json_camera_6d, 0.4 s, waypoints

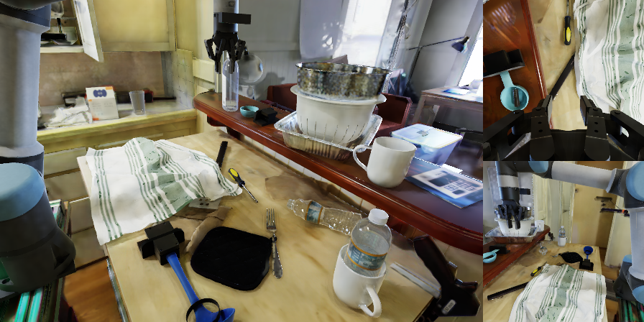R -55 -306 855, -5 89 46, -89 17 -42, 36. Camera 472, 4 -89 -45
{"arm": {"position": [-0.055, -0.306, 0.855], "rotation": [0.450, 0.427, -0.784, -0.891, 0.167, -0.421], "gripper": 0.036}}

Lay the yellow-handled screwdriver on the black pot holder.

{"arm": {"position": [-0.046, -0.286, 0.859], "rotation": [0.451, 0.427, -0.784, -0.892, 0.171, -0.419], "gripper": 0.036}}
